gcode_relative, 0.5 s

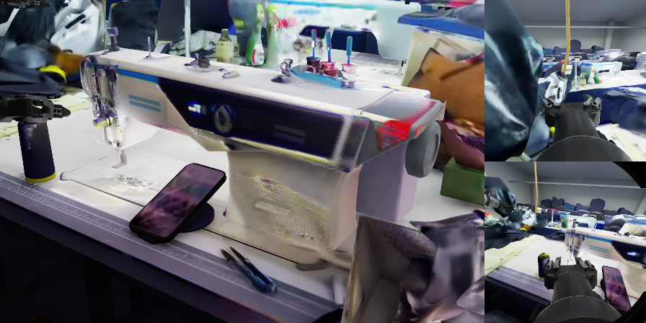R 210 -405 150, 92 20 -34, 25 -96 12, 46. L 655 205 226, 95 -14 -28, -15 -99 0, 90. Camera -294 -1108 419, 76 51 -40, 56 -83 0

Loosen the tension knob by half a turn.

T1 G91 G1 X6.8 Y-11.1 Z-19.3 A6.4 B-11.6 C-8.7 S44.5
